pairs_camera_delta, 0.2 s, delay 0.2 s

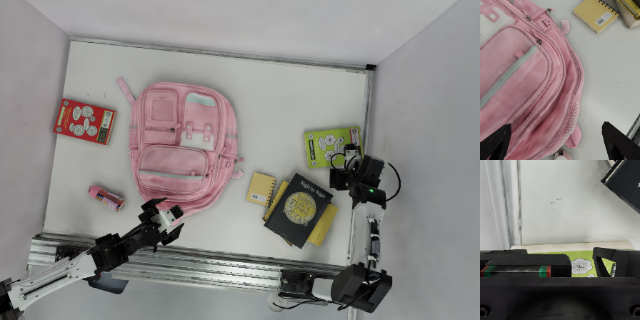R 357 45 1106, 2 -23 97, -100 4 3, 84. L -218 169 1030, 49 -36 79, 54 84 4, 96. Camera 1174, -1 -4 -100

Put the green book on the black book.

R: position x=-14 y=-4 z=+22 rotation rx=-0.7 ry=-1.9 rz=-4.0 grip=+4 | L: position x=+0 y=+0 z=+0
